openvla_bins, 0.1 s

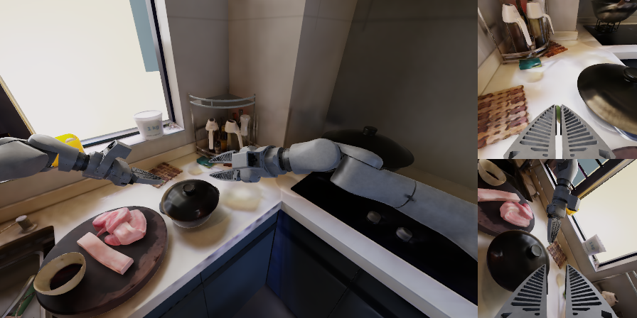R -79 30 620, -80 11 60, -4 -99 13, 34. L -318 85 756, 60 31 74, 60 43 -67, 7. Base. Camera 580, 1 -84 -54

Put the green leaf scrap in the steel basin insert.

128 128 128 128 128 128 74 128 127 128 128 128 128 11 128 128 128
